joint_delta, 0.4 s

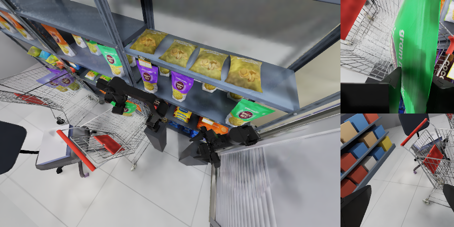R joints -51 18 59 -61 1 24, -87 -95 311, -58 74 -34, 81 46 -37, 85. L joints -85 68 74 -79 5 -17, -7 435 207, 6 30 -95, 93 34 16, 15. Camera -213 -17 815, 43 19 -89, 45 -89 3

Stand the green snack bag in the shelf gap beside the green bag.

R500500500500500500501 L502403624444471506495
